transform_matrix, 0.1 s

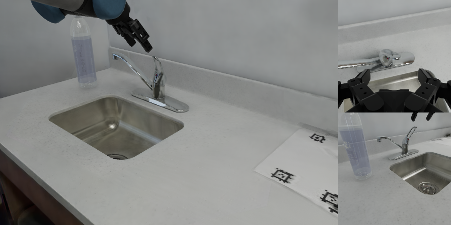R 699 95 213, 55 -15 -82, -27 -96 0, 85. Camera 80 -487 404, 71 55 -44, 61 -79 0
matrix: 0.791 -0.273 0.547 0.699 -0.225 -0.962 -0.155 0.095 0.569 -0.001 -0.822 0.213; gripper: 0.085

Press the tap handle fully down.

matrix: 0.791 -0.272 0.547 0.699 -0.225 -0.962 -0.153 0.095 0.568 -0.002 -0.823 0.212; gripper: 0.081
